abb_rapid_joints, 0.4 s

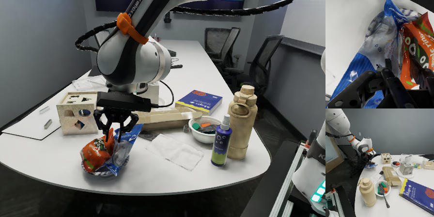R joints 47 26 -18 -123 34 155 35, 528 298 105, 10 19 -98, 55 81 21, 34. Camera 71 567 467, 60 -66 -44, -73 -68 3
MoveAbsJ [46.7,25.6,-17.5,-123.1,33.7,154.9,34.7], vmax, fine, tool0;
g_MoveTo 33.6;

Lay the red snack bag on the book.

MoveAbsJ [45.2,27.6,-15.5,-122.5,36.0,158.3,31.6], vmax, fine, tool0;
g_MoveTo 33.9;
